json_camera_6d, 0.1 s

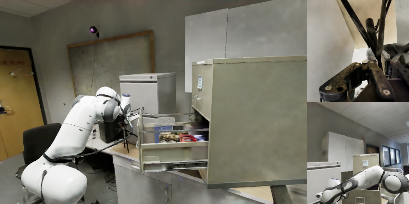R -258 231 1334, -14 82 55, -71 30 -64, 17. Camera 739, -4 -97 -22
{"arm": {"position": [-0.258, 0.231, 1.334], "rotation": [0.690, 0.482, -0.540, -0.709, 0.301, -0.637], "gripper": 0.017}}

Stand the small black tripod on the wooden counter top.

{"arm": {"position": [-0.258, 0.237, 1.334], "rotation": [0.682, 0.482, -0.549, -0.717, 0.297, -0.630], "gripper": 0.000}}
